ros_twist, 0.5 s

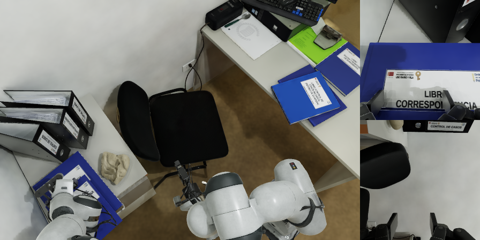R 401 -79 52, 99 -16 0, 0 0 100, 54. L 626 403 51, 56 7 -83, 11 -99 -2, 89. Camera 137 105 1358, 31 -23 -92, -60 -80 0

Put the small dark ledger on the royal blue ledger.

right_twist: {linear: {x: -0.033, y: 0.123, z: 0.005}, angular: {x: 0.00, y: 0.00, z: 0.28}}
right_gripper: {position: 0.054}
left_twist: {linear: {x: 0.061, y: 0.019, z: 0.064}, angular: {x: 0.00, y: 0.01, z: -0.01}}
left_gripper: {position: 0.089}
